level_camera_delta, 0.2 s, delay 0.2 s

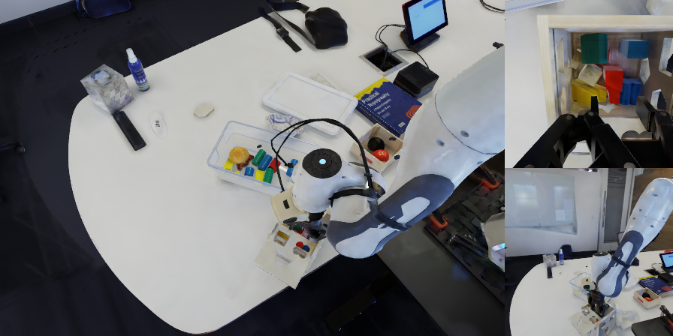R 121 842 322, -1 100 -1, 86 0 -51, 48. Camera 968, -1 85 53, 100 1 0

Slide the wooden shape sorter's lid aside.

R489499489500500499499
